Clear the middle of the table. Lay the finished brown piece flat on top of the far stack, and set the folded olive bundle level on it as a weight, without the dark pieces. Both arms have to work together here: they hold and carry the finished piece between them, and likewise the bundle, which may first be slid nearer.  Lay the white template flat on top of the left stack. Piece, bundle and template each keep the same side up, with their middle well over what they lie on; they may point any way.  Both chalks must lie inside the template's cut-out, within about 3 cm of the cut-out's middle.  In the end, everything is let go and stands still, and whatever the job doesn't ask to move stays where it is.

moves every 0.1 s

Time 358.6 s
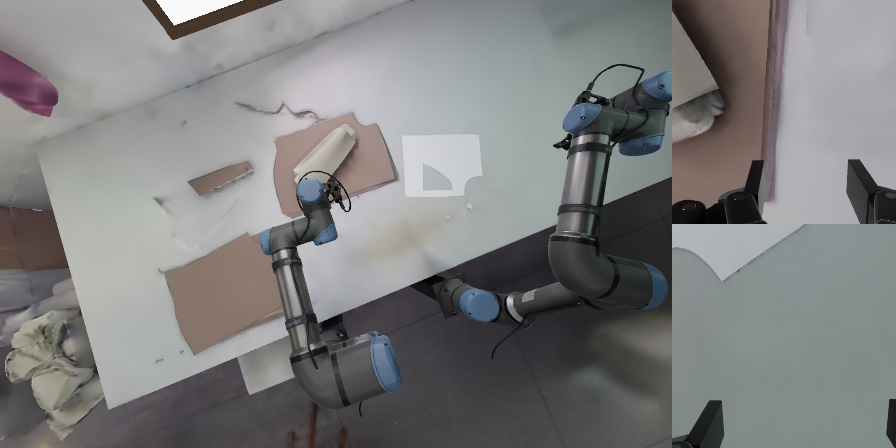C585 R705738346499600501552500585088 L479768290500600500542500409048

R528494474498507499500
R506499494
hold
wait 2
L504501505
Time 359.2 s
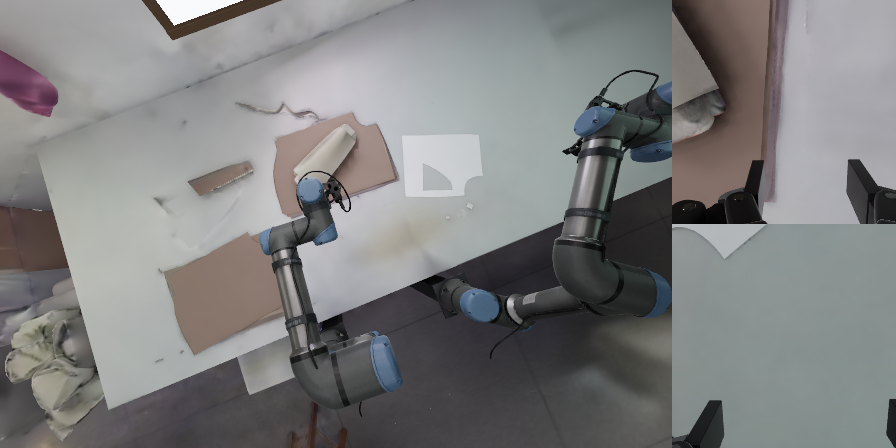C585 R709737342500600500555500584088 L479768290500600500542500409048

L519503518500502500500
L541506536501505500500
L568511551500508500500
L592517561500509500500
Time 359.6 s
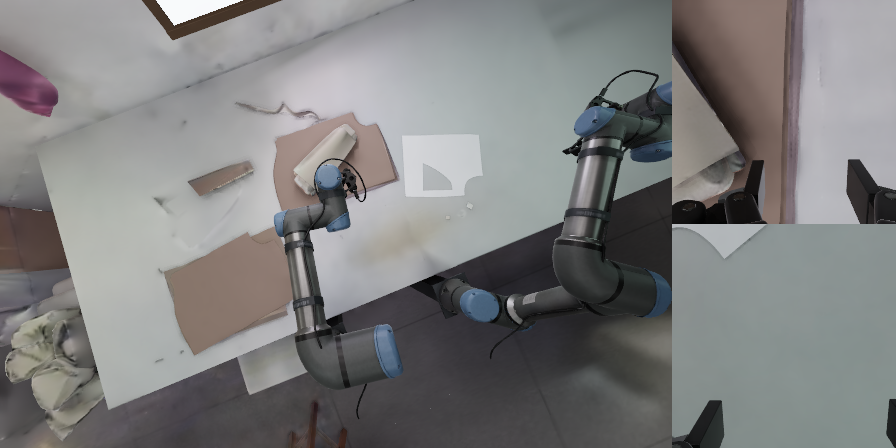C585 R709737342500600500555500583088 L496771303500600500536500407048

L617525563500511500500
L638532557500512500500
L595523533500508500500
L603527523500508500500
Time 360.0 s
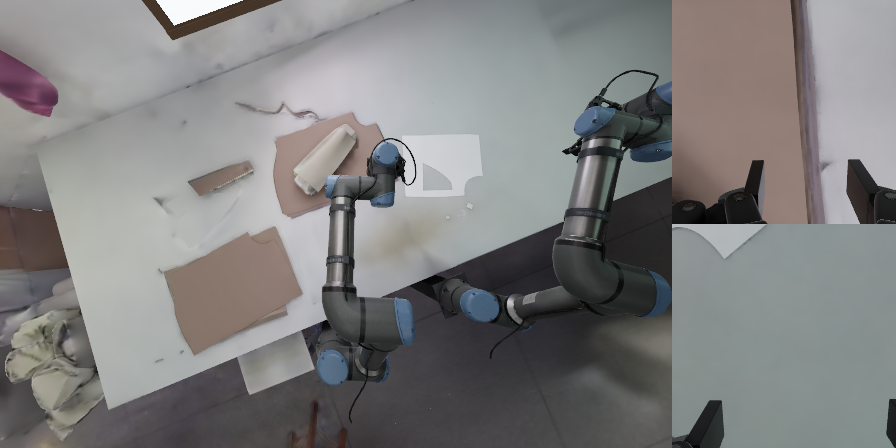C585 R709737342500600500555500583088 L538780320500600500524500403048

L623535515500509500500
L609529513500508500500
L606533500499507500500
L615536489500508500500
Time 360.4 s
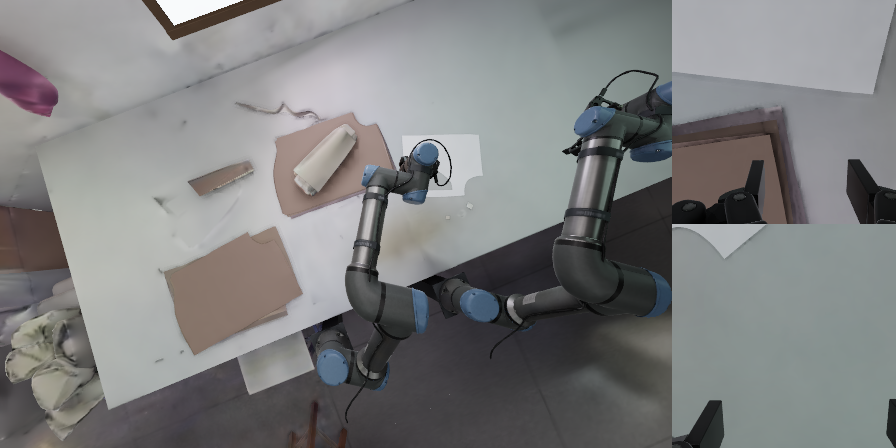C585 R709737342500600500555500583088 L578792323500600500514500401048

L602532489500508500500
L587530481500507500500
L582529477500506500500
L596534471500506500500
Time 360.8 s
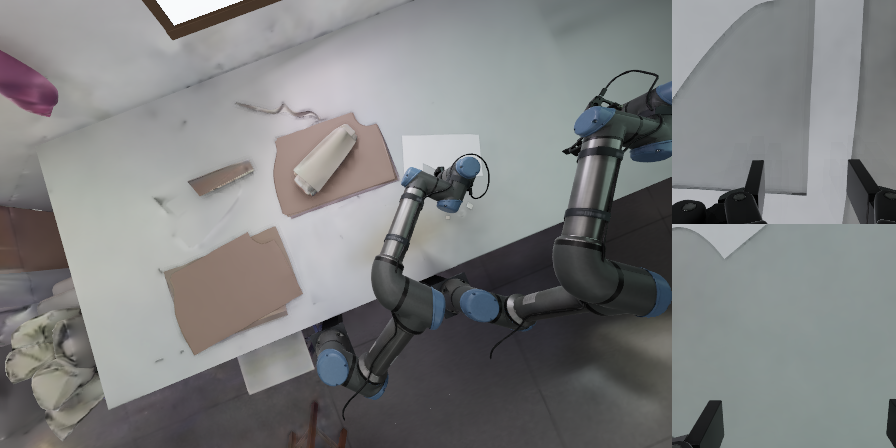C585 R709737342500600500555500583088 L614804316500600500504500400048

L558522479500504500500
L524509491
L505502498
hold
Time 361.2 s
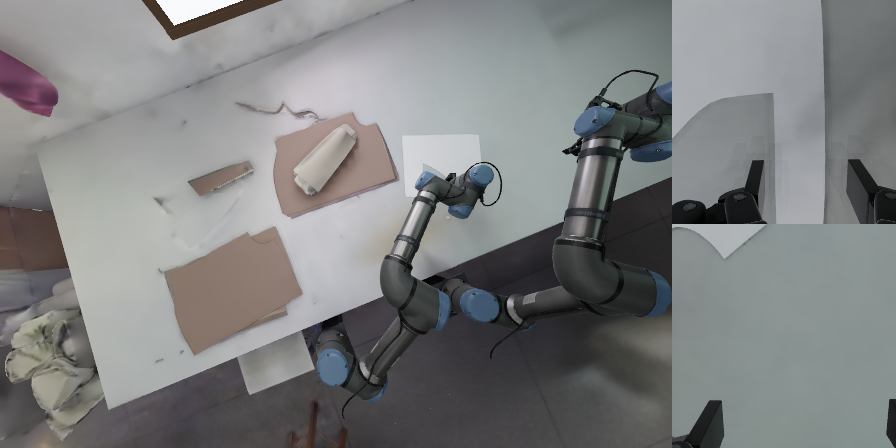C585 R709737342500600500555500583088 L625809312500600500502500400048

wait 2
L500500501500500500493
L500501501500500500493
L500503501500500500493
L500503500
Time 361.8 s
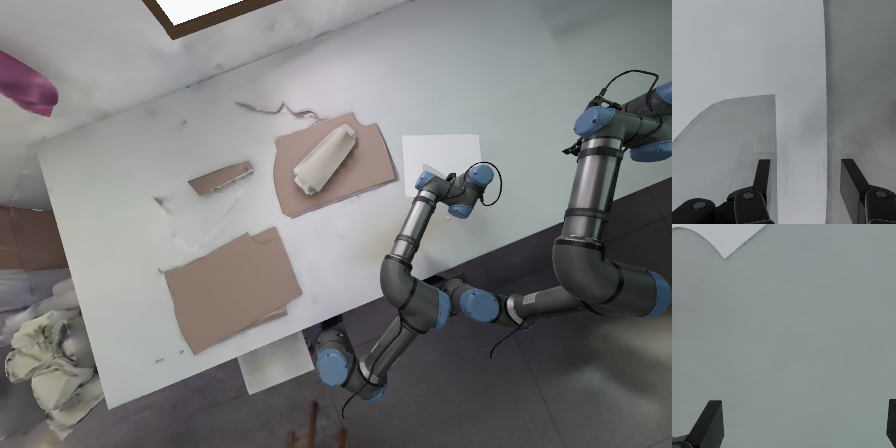C585 R709737342500600500555500583088 L625809312500600500502500400041

L500503501
L500503500
L500503501
L500502501
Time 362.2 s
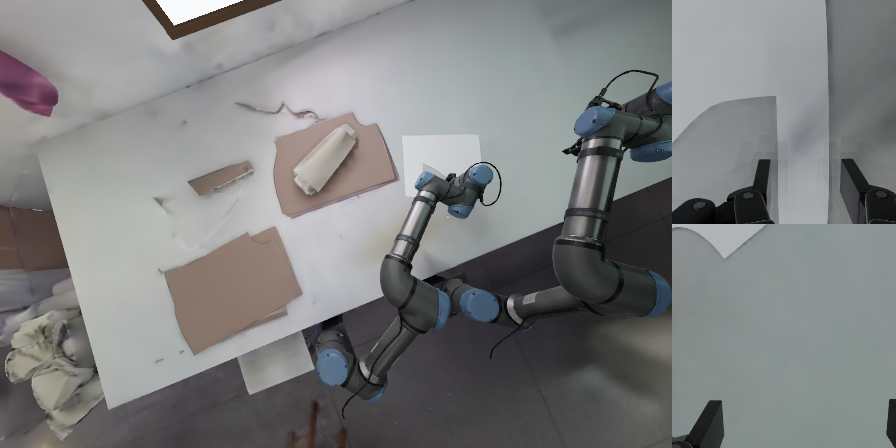C585 R709737342500600500555500583088 L625810312500600500502500400041

L500503501
L500502501
L500503501
L500502501
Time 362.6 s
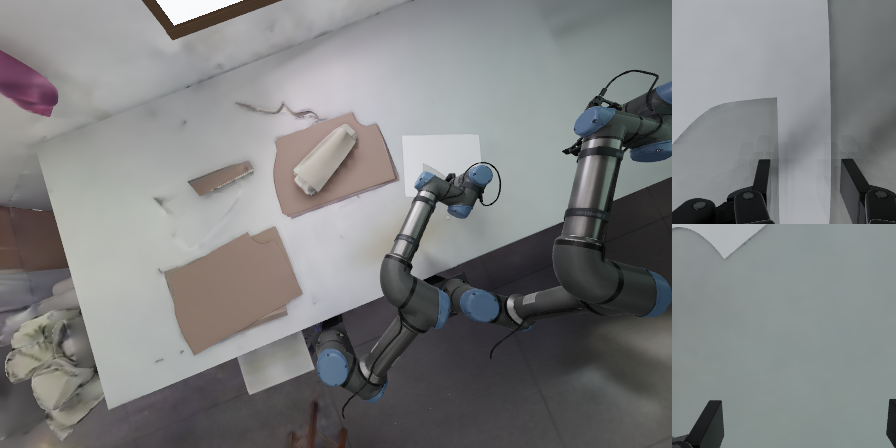C585 R709737342500600500555500583088 L625810312500600500502500400041

L500503501
L500503501
L500503501
L500503501
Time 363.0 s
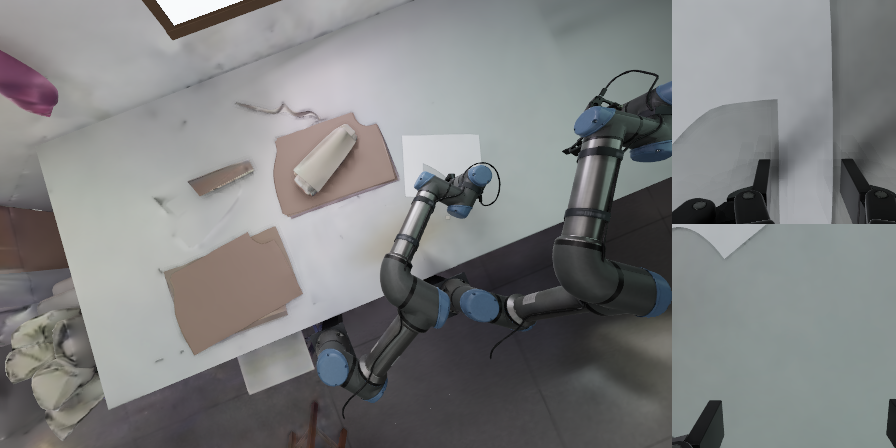C585 R709737342500600500555500583088 L625812312500600500502500400041

L500503500
L499503500
L499502500
hold
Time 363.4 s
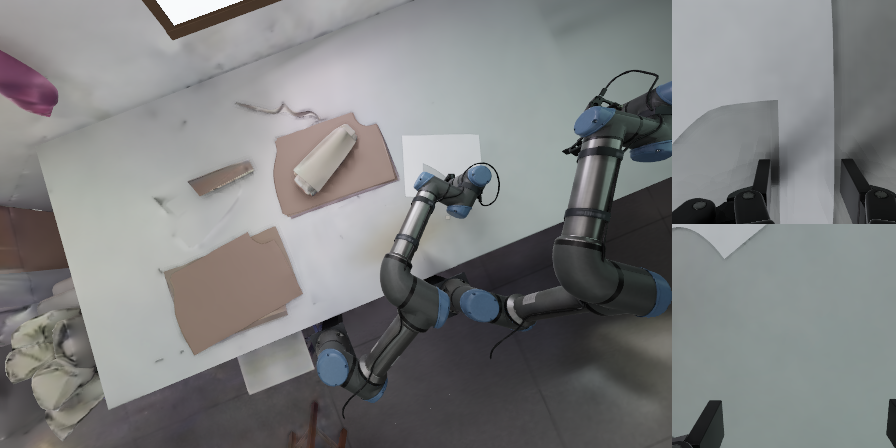C585 R709737342500600500555500583088 L625812312500600500502500400041

L500501500
hold
hold
L500502500
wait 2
L500500500
hold
L500499500
L500498499
L500497499
L500497499
L500497499
L500497500
L500497500500500500460
L500498500500500500460
L501498500500500500460
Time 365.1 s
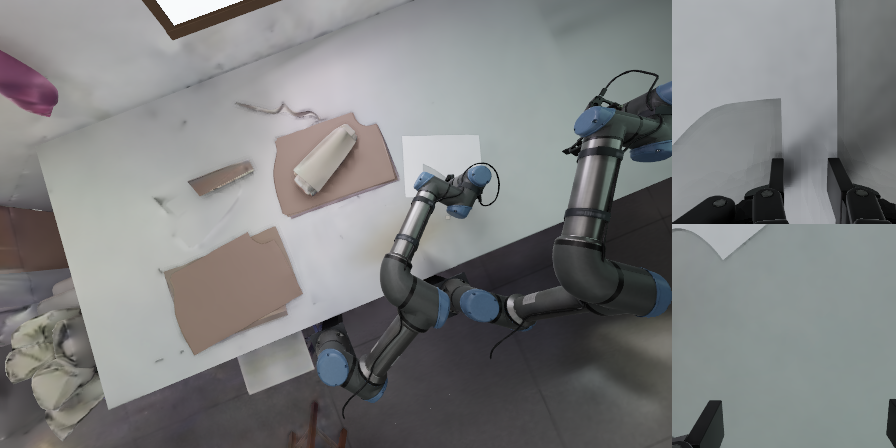C585 R709737342500600500555500583088 L625812312500600500502500400026

L501499500500500500474
L500499500500500500474
L500501500500500500474
L500494500
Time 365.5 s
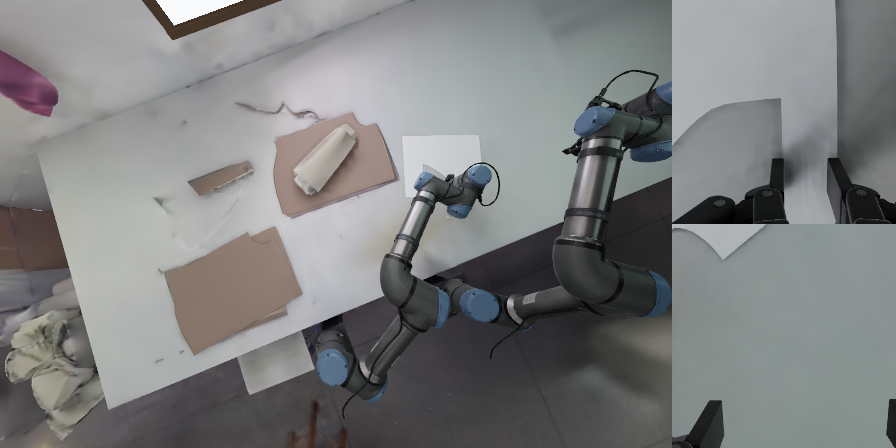C585 R709737342500600500555500583088 L625812312500600500502500400026

L500487500
L492478498
L485474496
L470471492
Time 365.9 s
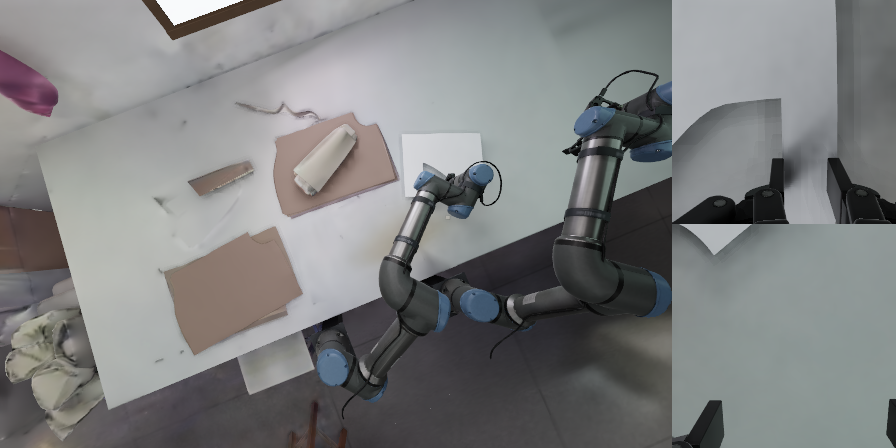C585 R709737342500600500555500583088 L621804311500600500502500400026

L462471489
L454469487
L454467487
L452467486
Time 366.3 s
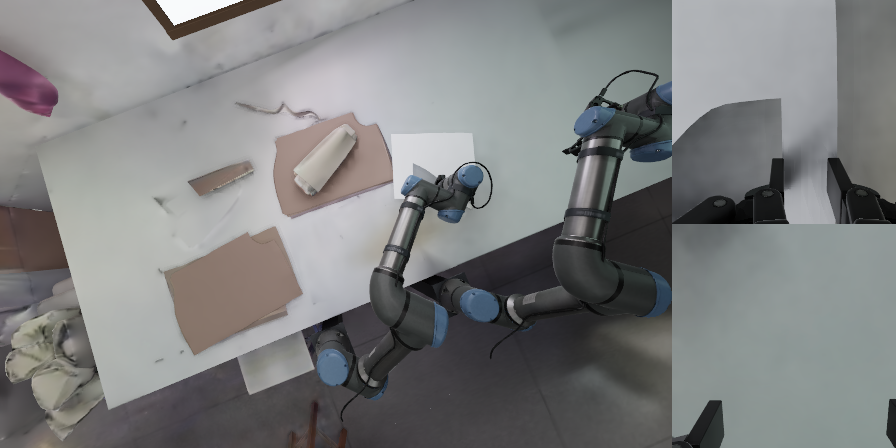C585 R709737342500600500555500583088 L605793306500600500502500400026

L452466486
L452467486
L452466486
L452467486
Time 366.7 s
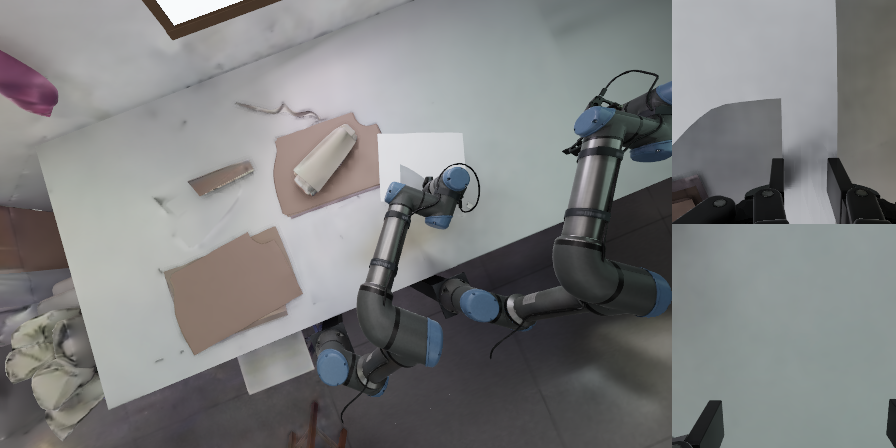C585 R709737342500600500555500583088 L590783302500600500502500400026

L452467486
L452468486
L452467485
L453468485
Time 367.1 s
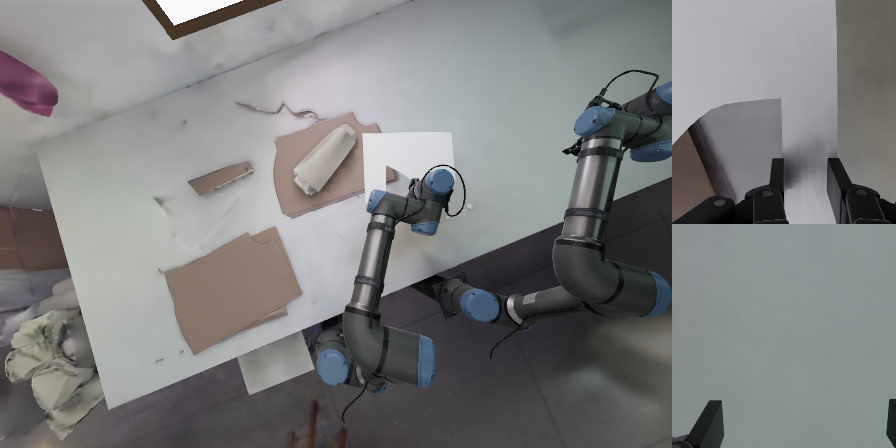C585 R709737342500600500555500583088 L573770297500600500502500400026

L454469486
L460473488
L465476489
L480486493
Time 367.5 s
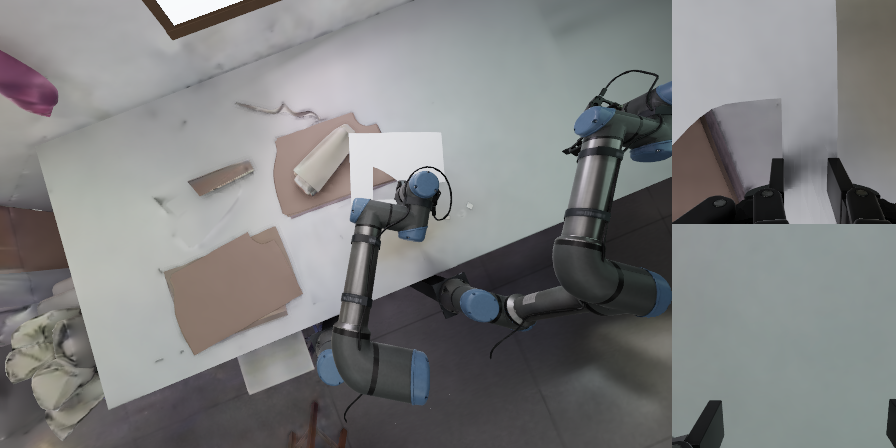C585 R709737342500600500555500583088 L556759292500600500502500400026

L491494497
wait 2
L498501501
L493503503500496500490
L485505506500492500490
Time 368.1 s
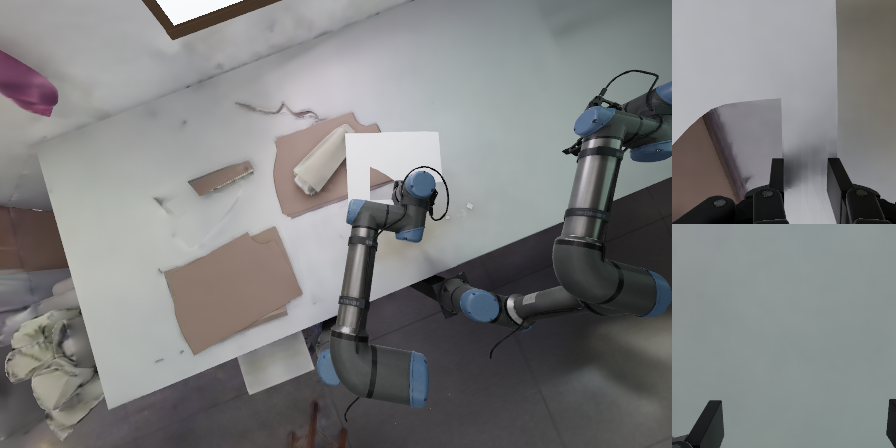C585 R709737342500600500555500583088 L554759292500600500504500400026

L476507509500487500490
L467509511500483500490
L459511513500479500490
L452514514500475500490
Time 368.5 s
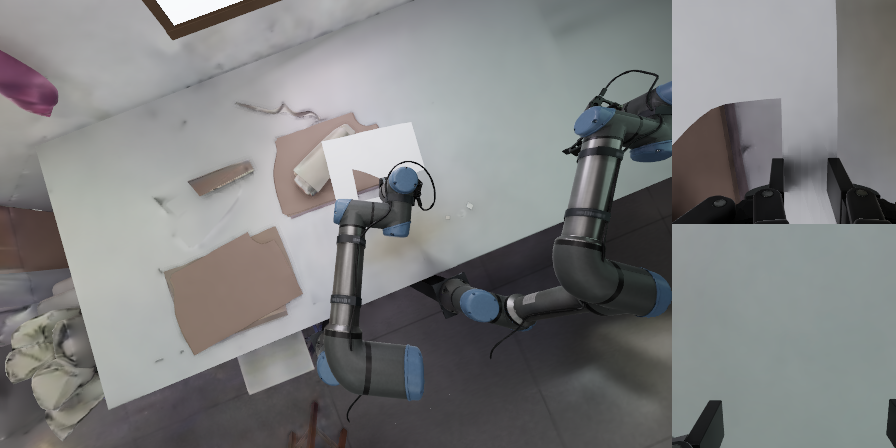C585 R709737342500600500555500583088 L542761296500600500526500404026

L444515515500472500490
L438517514500468500490
L431517512500466500490
L426519510500463500490
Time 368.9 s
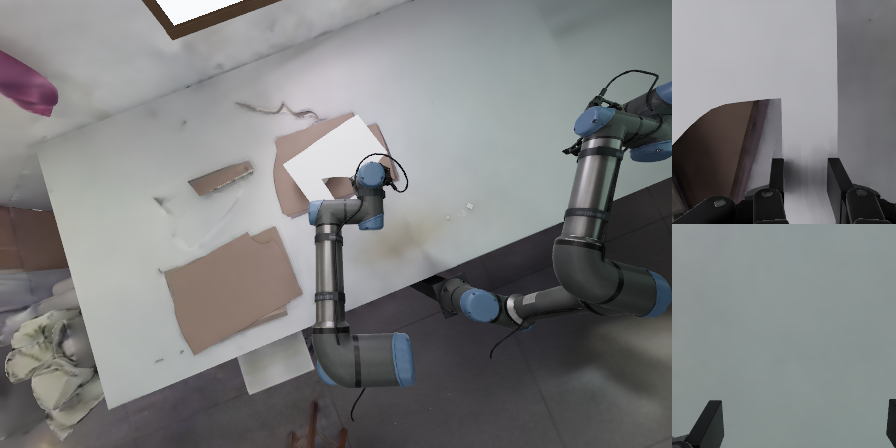C585 R709737342500600500555500583088 L519767301500600500562500422026

L421520507500461500490
L418521503500459500490
L414521499500457500490
L411522494500456500490
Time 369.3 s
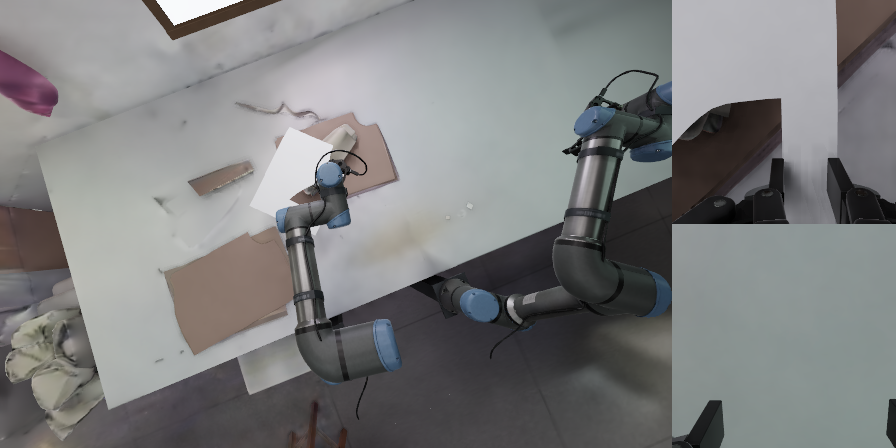C585 R709737342500600500555500583088 L488774303500600500593500464026

L410522490499454500490
L409523484499454499490
L409522480500453500490
L410523474500453500490
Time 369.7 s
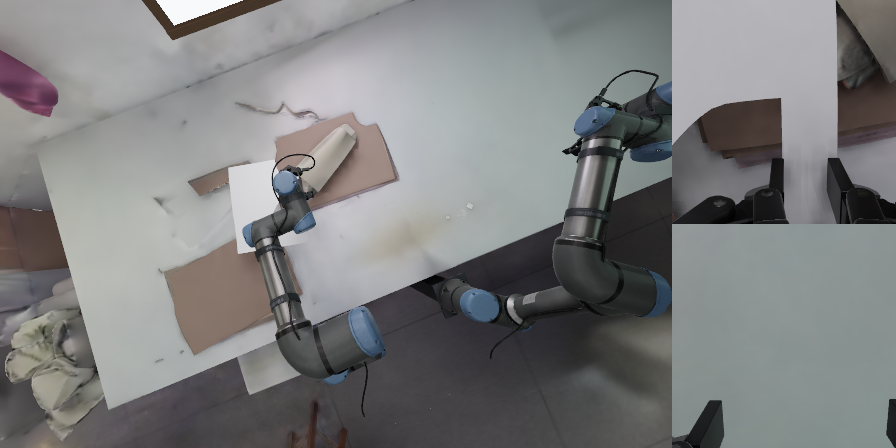C585 R709737342500600500555500583088 L455782297500600500597500522026

L413522469500453500490
L414523464500453500490
L419522461500454500490
L422521458500455500490
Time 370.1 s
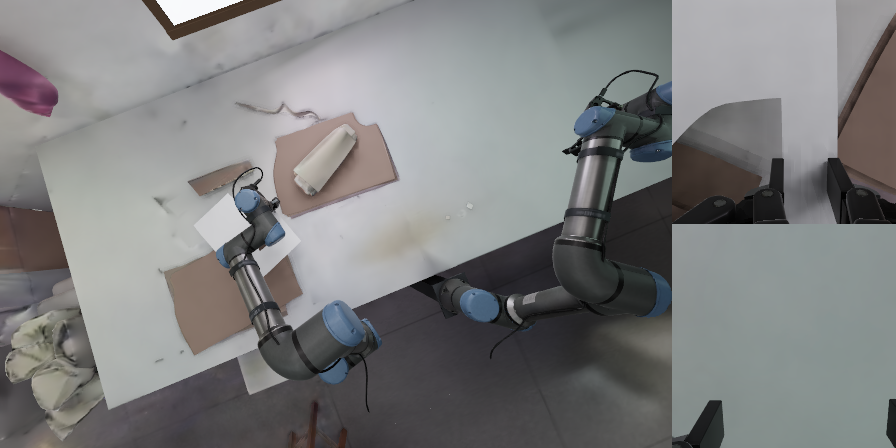C585 R709737342500600500555500583088 L424790284500600500568500573026

L427520455500456500490
L432520452500458500490
L437519451500459500490
L442518451500461500490
